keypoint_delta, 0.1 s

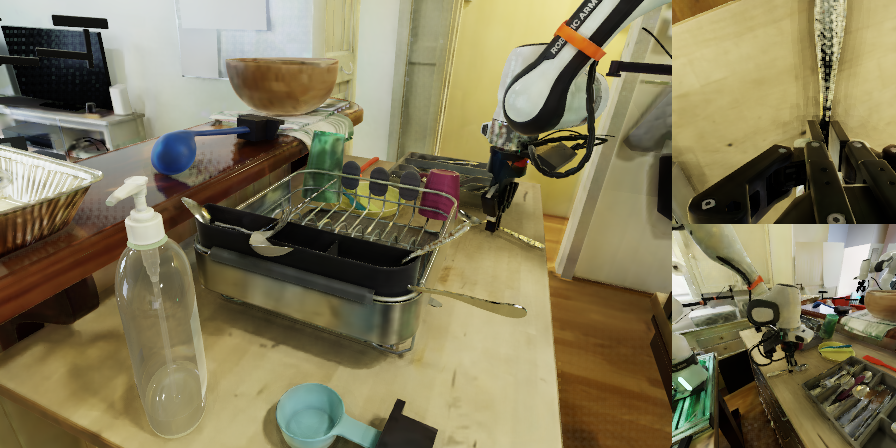R 341 367 765, 0 100 -1, -68 -1 -74, 9. Camera 389, 1 44 90, 100 -3 0

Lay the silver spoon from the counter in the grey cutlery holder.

R501441503495501497507501509
